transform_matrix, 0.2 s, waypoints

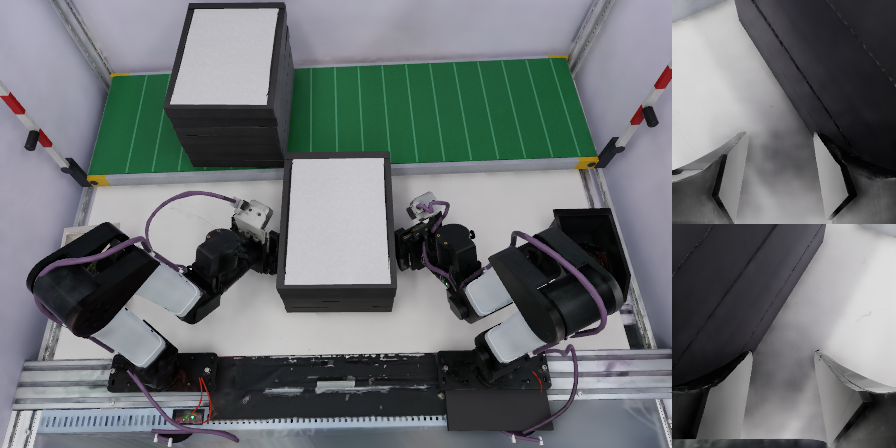R 269 -161 27, 78 47 -41, 49 -87 -6, 52. L 268 113 29, 78 -48 -41, -51 -86 6, 54. Camera -177 -51 953, 46 3 -89, 0 -100 -4
right matrix: 0.378 0.494 0.783 0.269 0.157 -0.868 0.472 -0.161 0.912 -0.056 -0.406 0.027; gripper: 0.052
left matrix: 0.376 -0.506 0.777 0.268 -0.162 -0.861 -0.482 0.113 0.912 0.055 -0.405 0.029; gripper: 0.054

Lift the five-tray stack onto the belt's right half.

right matrix: 0.351 0.561 0.750 0.257 0.127 -0.822 0.556 -0.141 0.928 -0.099 -0.359 0.068; gripper: 0.054
left matrix: 0.339 -0.575 0.745 0.263 -0.124 -0.812 -0.571 0.093 0.933 0.101 -0.347 0.076
